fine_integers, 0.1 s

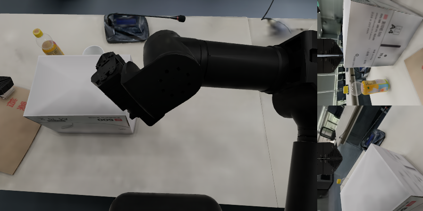R 458 155 354, 69 36 -62, -60 76 -23, 0. L 439 501 251, 61 -68 -41, 73 68 -3, 3. Camera 149 -10 848, 33 4 -94, 2 -100 -3
45758,15465,35414,-8557,20769,935,0,43902,50089,25054,7970,18767,-5605,320

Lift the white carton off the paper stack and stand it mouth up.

45417,13871,32697,-9072,20546,1782,0,43581,50088,23036,7878,18797,-5559,0
